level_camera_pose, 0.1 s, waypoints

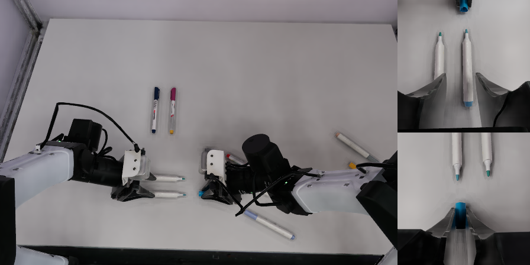R 17 757 233, -88 47 3, 5 2 100, 11. L -113 739 244, 88 48 -2, -3 0 -100, 32. Camera 780, 0 89 46, 100 0 0
R504689308412547503505502600011 L472685311588548498497500400032

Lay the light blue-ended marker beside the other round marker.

R504688309411546503503501600000 L473685309590544496496498400032
